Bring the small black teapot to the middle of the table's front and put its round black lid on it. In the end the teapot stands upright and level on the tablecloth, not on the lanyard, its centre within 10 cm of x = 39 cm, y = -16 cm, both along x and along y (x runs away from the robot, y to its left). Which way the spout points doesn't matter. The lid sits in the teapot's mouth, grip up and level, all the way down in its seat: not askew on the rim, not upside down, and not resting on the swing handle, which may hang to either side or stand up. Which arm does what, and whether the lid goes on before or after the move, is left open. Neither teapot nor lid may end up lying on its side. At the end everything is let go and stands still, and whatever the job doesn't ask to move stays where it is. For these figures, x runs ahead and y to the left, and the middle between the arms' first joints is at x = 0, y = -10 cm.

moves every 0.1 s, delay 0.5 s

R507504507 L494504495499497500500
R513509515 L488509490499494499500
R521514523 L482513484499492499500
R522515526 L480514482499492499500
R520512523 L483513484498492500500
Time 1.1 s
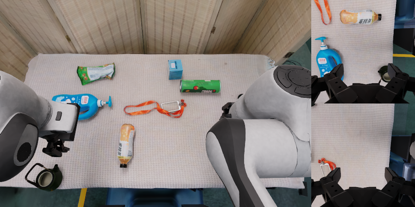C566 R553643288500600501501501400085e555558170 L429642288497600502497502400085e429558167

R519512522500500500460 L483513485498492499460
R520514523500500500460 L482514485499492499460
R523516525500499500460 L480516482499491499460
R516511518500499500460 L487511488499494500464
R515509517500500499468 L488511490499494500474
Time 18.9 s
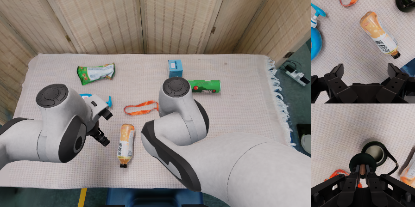C566 R511683307500600500407500463010e548551220 L442672296501600499573498432085e431551194

hold
hold
hold
hold
R494506496
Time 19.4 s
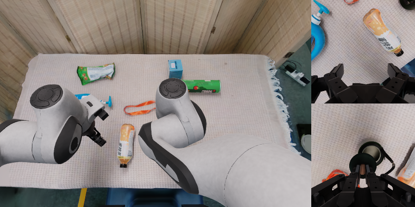C566 R509683306500600500407500463010e548551219 L439672296500600499573500432085e431551193

R488512491
R487522490
R490524493
R494522497
R494514498
R496511499
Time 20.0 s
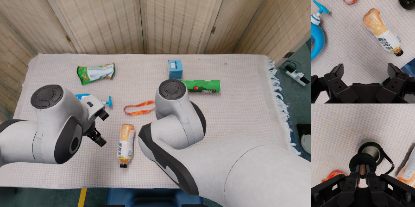C566 R508684305500600500407500463010e548552220 L439672296500600499573499432085e431551193

R499511500
R500511500
R499510501
R499507501
R499506500
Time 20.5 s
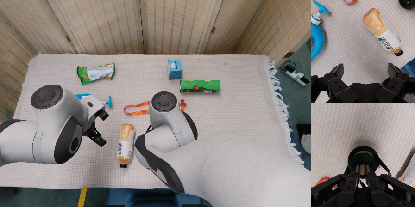C566 R504693302500600500407500463010e543553225 L439672296500600499573500432085e431551193

R499506500
R499506501
R499505501
R499504501
hold
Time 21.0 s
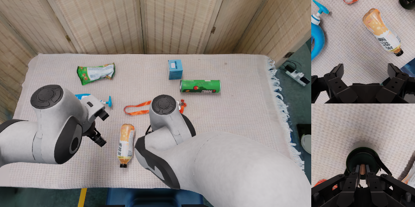C566 R504698302500600500407500464010e541554228 L439672296500600499573499432085e431551193

hold
hold
hold
hold
R500500500500500500520
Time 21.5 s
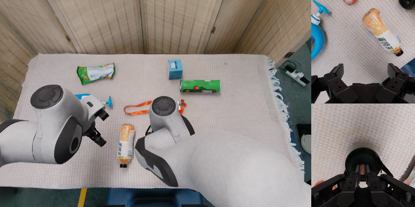C566 R504700302500600500407500464010e540555229 L439672296500600499573499432085e431551193

R500500500500500500520
R500500500500500500519
R500500500500500500510
R500491500
R500481500
R502466498
R505459497
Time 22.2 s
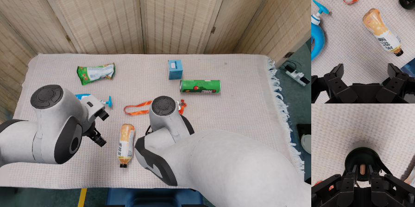C566 R504700302500600500407500463025e540555229 L439672296500600499573499432085e431551193

R513455496500500499540
R519455494500500499540
R523459492499500499540
R522463491499500499540
R519472494500500499533
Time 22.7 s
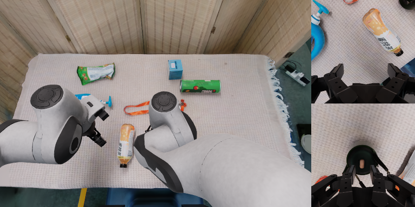C566 R503691302499600500407499463030e544553223 L439672296500600499573499432085e431551193

R516477495500500499524
R509489496500500499515
R504497499500500500506
R501502500
R501502500
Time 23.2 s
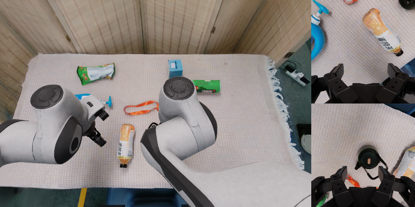C566 R512669299500600500407500463065e556550206 L439672296500600499573499432085e431551193

hold
hold
hold
hold
hold
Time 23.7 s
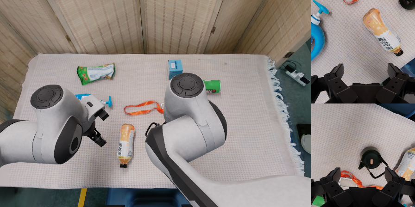C566 R515665298500600500407500463085e559550201 L439672296500600499573499432085e431551193

hold
hold
hold
hold
hold
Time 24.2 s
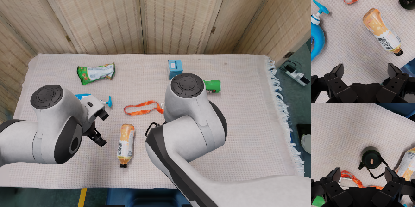C566 R515665298500600500407500463085e559550201 L439672296500600499573499432085e431551193

hold
hold
hold
hold
hold
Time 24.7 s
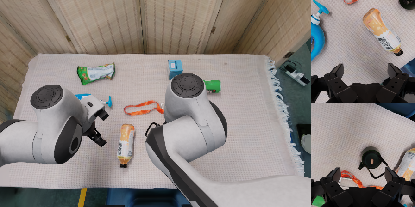C566 R515665298500600500407500463085e559550200 L439672296500600499573499432085e431551193

done
